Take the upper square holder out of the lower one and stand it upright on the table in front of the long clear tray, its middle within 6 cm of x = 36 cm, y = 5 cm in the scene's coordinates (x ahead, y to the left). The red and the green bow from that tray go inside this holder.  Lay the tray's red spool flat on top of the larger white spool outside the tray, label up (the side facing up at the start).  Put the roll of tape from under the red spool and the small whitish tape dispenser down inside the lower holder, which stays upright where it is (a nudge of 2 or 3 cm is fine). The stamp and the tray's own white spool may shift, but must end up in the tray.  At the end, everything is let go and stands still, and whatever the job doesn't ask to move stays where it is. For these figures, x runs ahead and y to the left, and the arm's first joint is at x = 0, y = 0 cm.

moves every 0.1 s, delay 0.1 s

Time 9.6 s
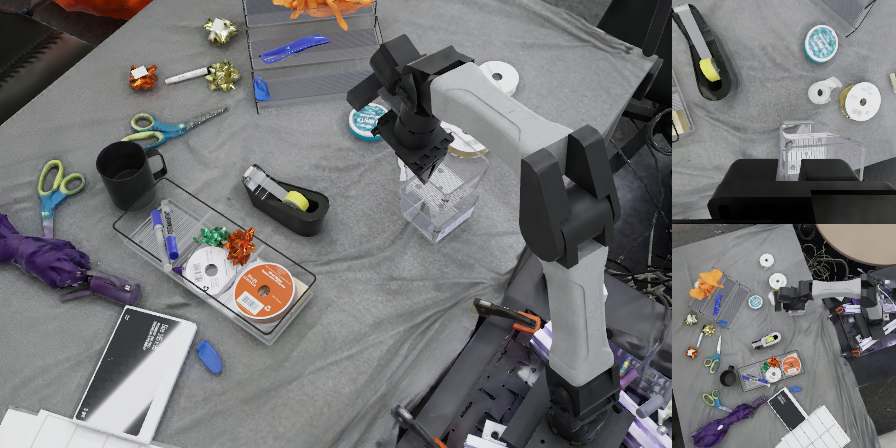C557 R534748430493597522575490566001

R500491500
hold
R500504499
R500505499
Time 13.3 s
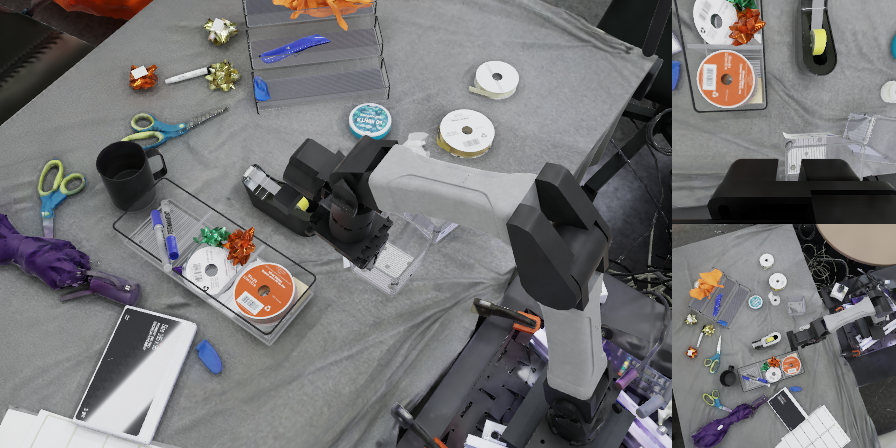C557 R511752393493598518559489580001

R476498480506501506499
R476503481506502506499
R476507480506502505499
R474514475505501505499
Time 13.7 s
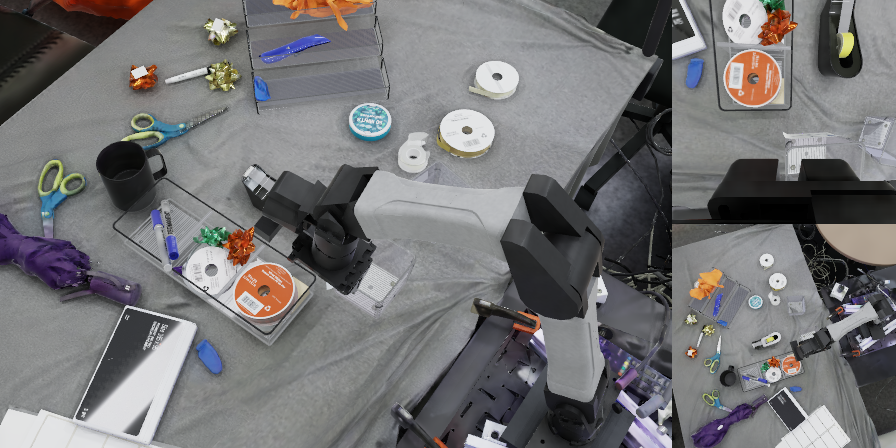C557 R505754385490598520557489582001

R474518476505501504499
R479518483504503503499
R483520490504503503499
R487519495504504503499
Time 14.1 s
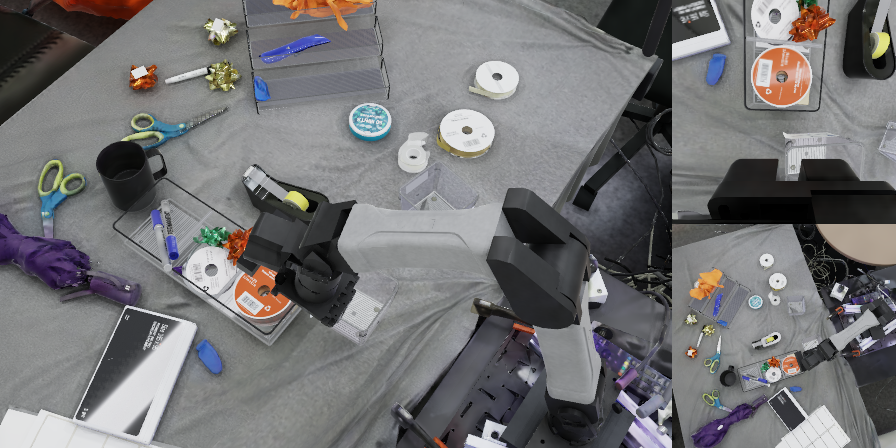C557 R500759377489597520554489583001

R488518497504503503499
R489514497504503503499
R490512498504502504499
R491510500504502504499
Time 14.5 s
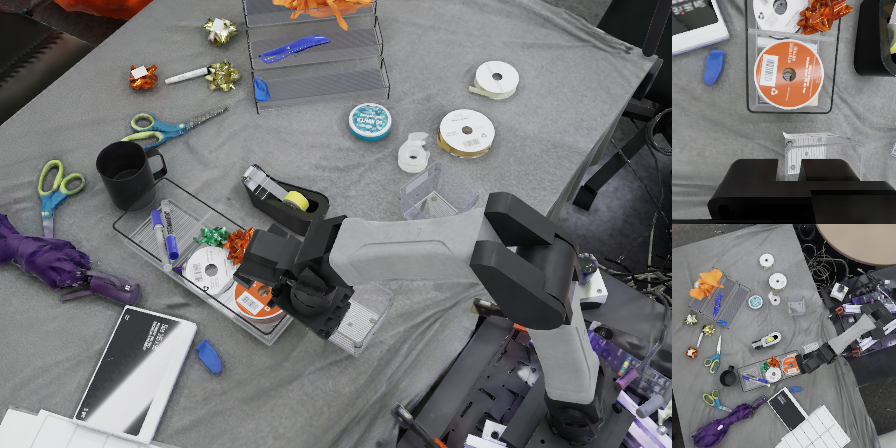C557 R498765375489597521555489583001

R492510501504502503499
R492510501504502503499
R493508501503502503499
R494508500503502502499
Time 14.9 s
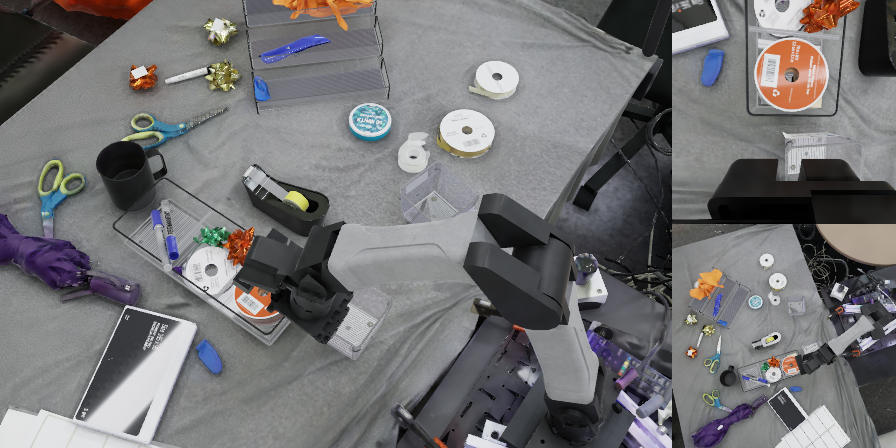C557 R498768375488597521555489583001

R493508500503502502499
R493507500503502503499
R494505500503502503499
R495502500503502502499
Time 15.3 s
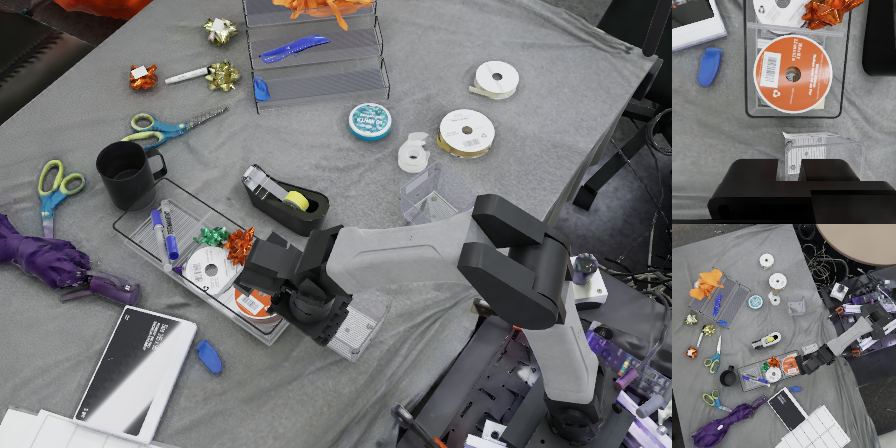C557 R498770375488597521555489583001

R494501500503502502499
R494501500503502502499
R495501500503502502499
R497501500
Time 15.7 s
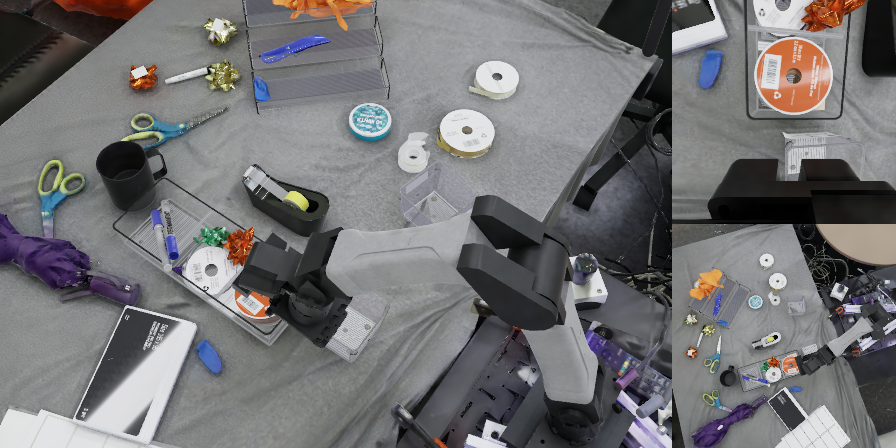C557 R497770375488597522556488582001

hold
hold
hold
hold
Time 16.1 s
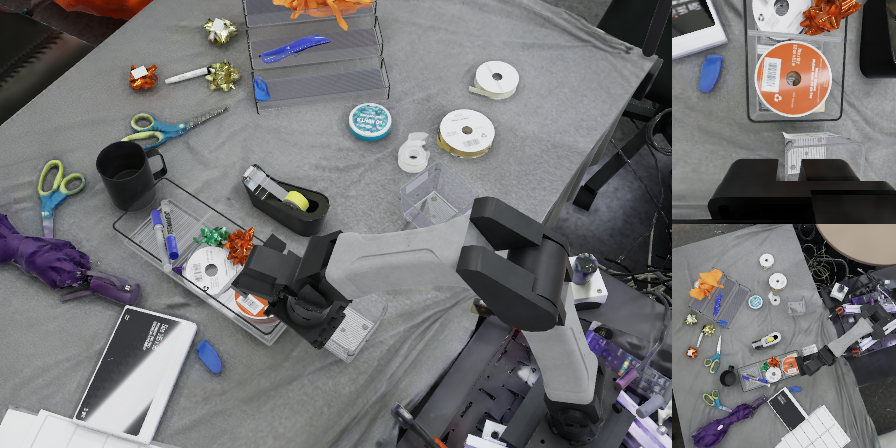C557 R496770375487596525557487581001

hold
R501500500499499500525
R501500500499499500525
R501500499499499500521
hold
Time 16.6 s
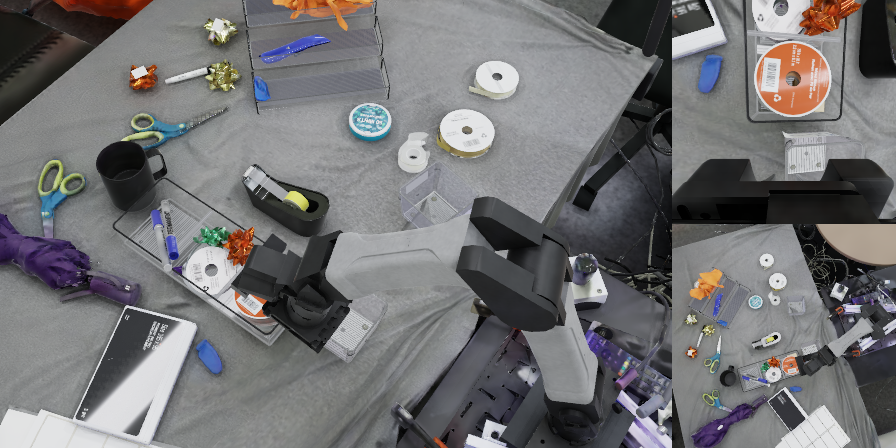C557 R496770375487596525557487581027

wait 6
R500486500
R499473500
R494456506502500501540
R486440513505499502540
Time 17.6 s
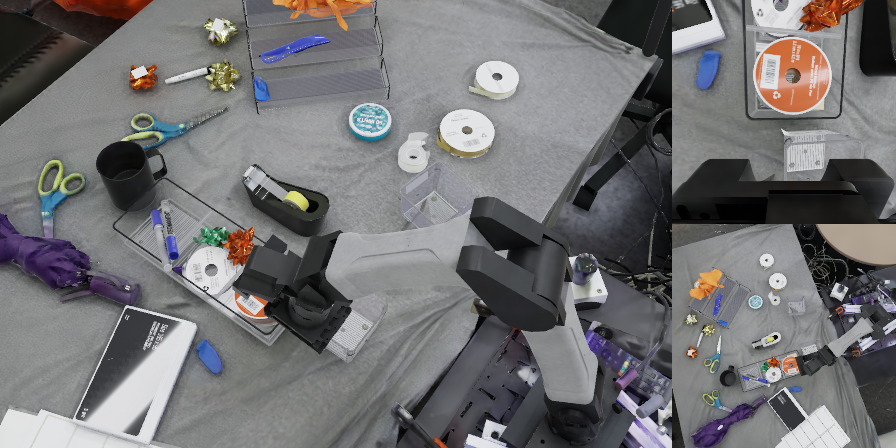C557 R497770375488596524557486581033

R476446523509499504532
R474462530511498504511
R478480534513498501500
R488493529510499497500
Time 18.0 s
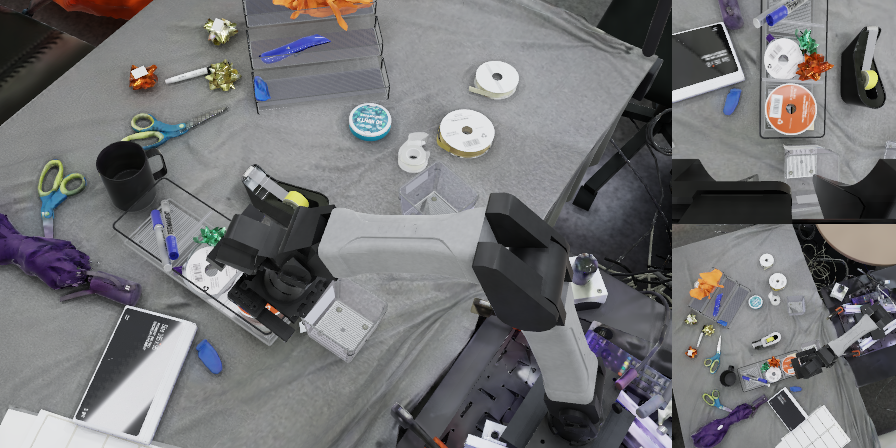C557 R486755380479593530556486582071

R486501532511500496500
R481500536512500498500
R473496541515499500500
R479494534513500501500
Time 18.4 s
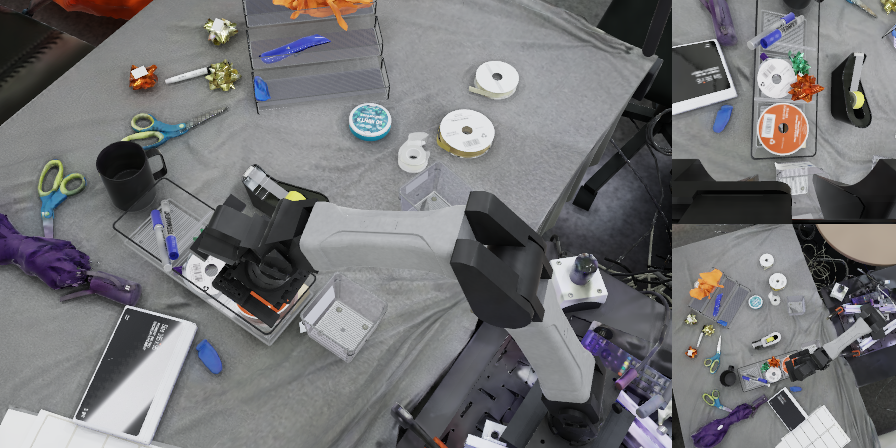C557 R482756386480591536554480582071

R476494535513500503500
R473496536513500503500
R472497536512500503500
R473501535511500503500
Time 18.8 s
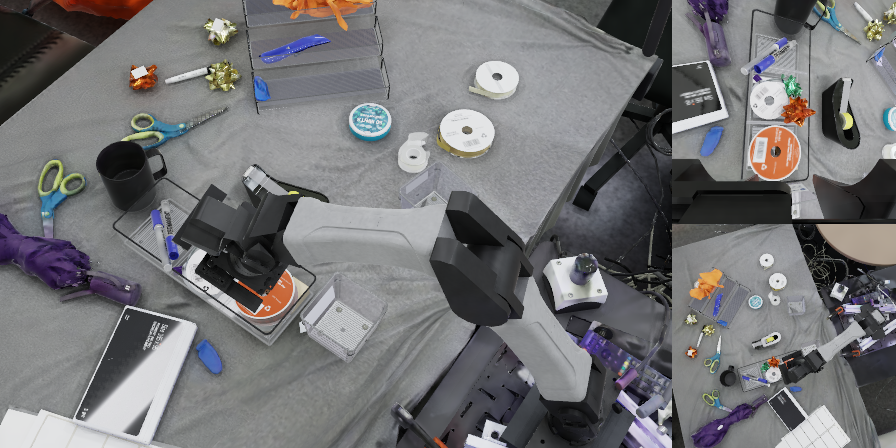C557 R474757395477586545553472580071

R478503530509500502500
R480503527508501502500
R484502522507501501500
R487501519506501501500
